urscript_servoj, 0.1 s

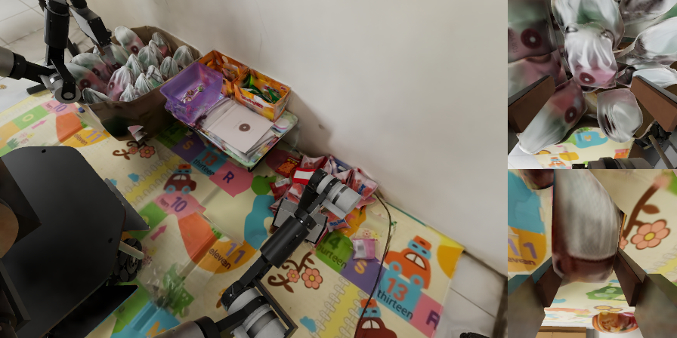R joints 138 -74 -98 -58 8 126 -25, 469 -495 100, -35 -11 -93, 33 -94 -1, 39. L joints -126 -90 101 -110 -14 147 -21, 481 470 312, -4 -1 -100, 0 -100 1, 74. Camera 249 -546 916, 37 35 -86, 69 -72 0
servoj([2.4151, -1.2957, -1.7136, -1.0171, 0.1426, 2.2014, -0.4361]) # right
rq_move(121) # right
servoj([-2.2072, -1.5670, 1.7674, -1.9161, -0.2477, 2.5618, -0.3612]) # left
rq_move(0) # left

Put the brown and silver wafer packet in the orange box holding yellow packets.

servoj([2.4238, -1.3054, -1.7104, -1.0353, 0.1465, 2.2168, -0.4353]) # right
rq_move(129) # right
